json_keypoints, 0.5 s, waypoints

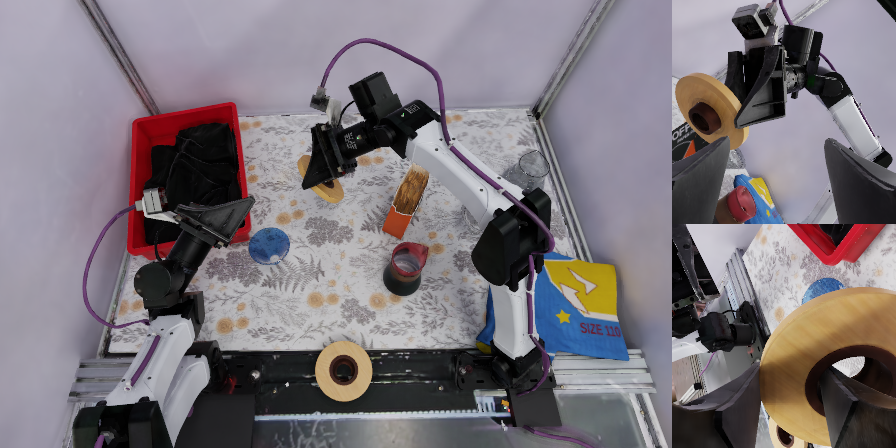R 333 84 261, -5 88 -47, 61 -35 -71, 43. L 254 197 311, 75 -54 38, -55 -19 82, 71. Camera -110 27 892, 48 1 -88, -1 -100 -2
{"right": {"points": [339.4, -21.4, 317.4, 313.7, 94.9, 282.9, 352.0, 73.3, 238.3]}, "left": {"points": [163.9, 261.9, 265.8, 229.3, 188.4, 348.2, 278.8, 205.2, 274.0]}}

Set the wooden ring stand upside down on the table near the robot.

{"right": {"points": [325.6, 13.0, 359.8, 296.3, 128.3, 341.4, 305.6, 126.1, 323.8]}, "left": {"points": [163.0, 262.5, 268.8, 228.3, 191.5, 353.2, 278.0, 207.1, 280.0]}}
